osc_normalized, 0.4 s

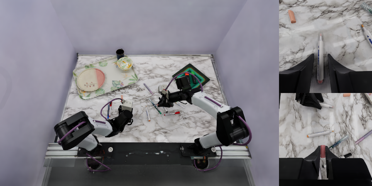R 250 -76 117, 0 86 -51, 100 -1 -2, 11. L 237 121 19, 84 -21 -50, -24 -97 0, 32. Camera -160 54 966, 50 -1 -87, 0 -100 1

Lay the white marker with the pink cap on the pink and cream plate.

[0.047, 0.209, -0.060, -0.009, 0.006, -0.048, 1.00, 0.001, -0.006, 0.019, -0.010, -0.004, 0.000, 1.00]
